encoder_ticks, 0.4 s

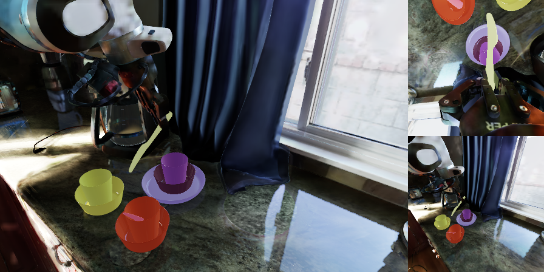R joints -12 -15 16 -136 0 142 15, 547 23 231, 34 -6 -94, 21 98 1, 20. Camera 193 -407 481, 68 57 -47, 64 -76 1
1906,1877,2226,505,2043,3659,2224,20

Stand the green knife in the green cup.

1896,1704,2343,368,1972,3710,2488,0
